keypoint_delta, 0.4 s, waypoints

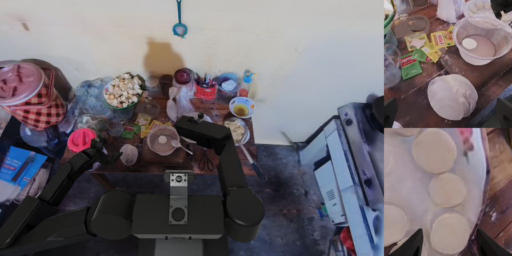R 69 1174 637, 46 88 -7, 78 -44 -45, 53. L -359 991 474, 49 57 66, 80 0 -60, 99. Camera 1219, 1 86 51, 100 -1 0

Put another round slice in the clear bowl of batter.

R506507500503497494495500497
